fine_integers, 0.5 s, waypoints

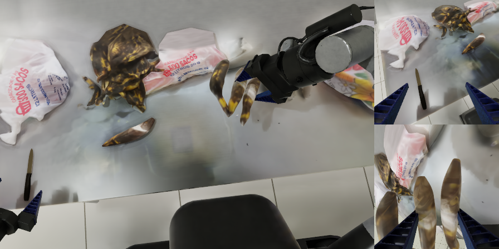R 419 -163 149, 17 48 -86, -60 -65 -48, 63. L 239 411 151, 73 -31 -61, -40 -92 0, 103. Camera 142 23 934, 25 -3 -97, -12 -99 0
41880,-16252,14929,-24517,8855,120,6332,23940,41117,15118,26113,-5404,12964,10340

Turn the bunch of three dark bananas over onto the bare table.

39806,-6693,16287,-19631,10398,2936,5288,23940,41117,15118,26113,-5404,12964,10340
